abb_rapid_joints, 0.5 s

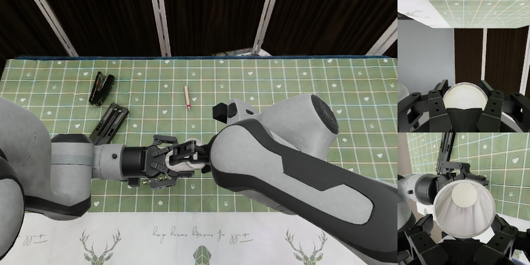R joints 66 -27 -45 -159 38 147 -55, 345 0 229, -5 65 -76, 1 -76 -65, 85. L joints -10 19 11 -150 -93 87 -57, 367 5 177, 5 -100 0, 100 5 0, 48. Camera 163 -37 871, 38 3 -93, 5 -100 -1
T_ROB_R: MoveAbsJ [66.1,-26.8,-44.7,-158.6,37.8,146.7,-54.9], vmax, fine, tool0;
T_ROB_R: g_MoveTo 85.0;
T_ROB_L: MoveAbsJ [-10.2,19.1,10.9,-149.6,-93.0,86.7,-56.7], vmax, fine, tool0;
T_ROB_L: g_MoveTo 48.3;

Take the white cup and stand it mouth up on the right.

T_ROB_R: MoveAbsJ [72.7,-21.1,-49.9,-155.0,43.8,148.6,-61.6], vmax, fine, tool0;
T_ROB_L: g_MoveTo 48.0;
